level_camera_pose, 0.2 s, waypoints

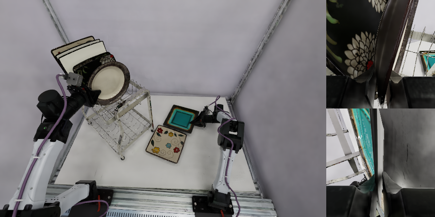R 210 846 570, -82 46 34, 42 89 -19, 7. L -301 456 480, 35 2 93, 93 3 -35, 14. Camera 874, 1 77 64, 100 -1 0
R553711393418546534542589481007 L425614370535502593593503465014

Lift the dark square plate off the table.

R552711393417544533540590482000 L425614370535502593593503465000
